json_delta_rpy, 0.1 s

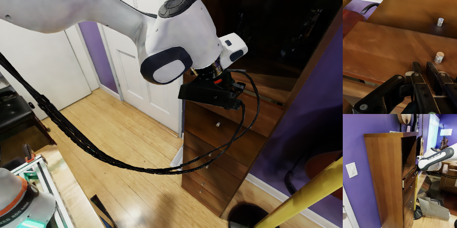R 652 -292 -34, 53 -17 -83, -10 96 -26, 16. Camera 225 -475 318, 49 53 -70, 71 -70 -3

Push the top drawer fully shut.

{"arm": {"position": {"x": 3.0, "y": 0.5, "z": 0.0}, "rotation": {"roll": -0.2, "pitch": 0.1, "yaw": -0.1}}}
